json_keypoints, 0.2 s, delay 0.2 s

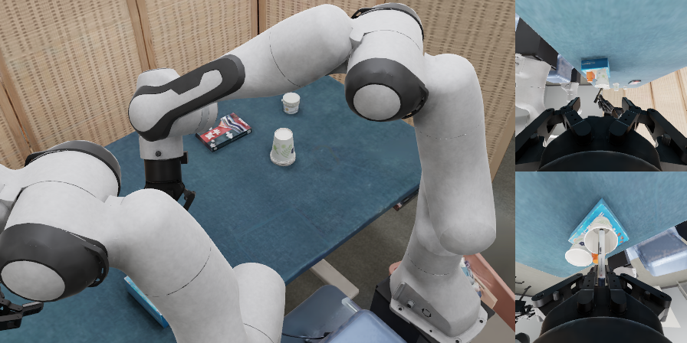R 362 187 189, -49 32 -81, -56 -83 1, 15. L 379 470 207, -3 -91 -42, 100 -3 0, 85. Camera -332 454 1088, 57 -41 -71, -59 -80 -1
{"right": {"points": [420.6, 148.9, 286.7, 372.1, 201.5, 188.8, 352.5, 172.6, 189.2]}, "left": {"points": [382.7, 578.9, 257.3, 431.6, 468.4, 206.7, 326.7, 471.8, 207.0]}}

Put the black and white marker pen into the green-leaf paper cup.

{"right": {"points": [422.7, 147.8, 271.0, 370.2, 194.6, 173.3, 358.9, 177.9, 173.4]}}
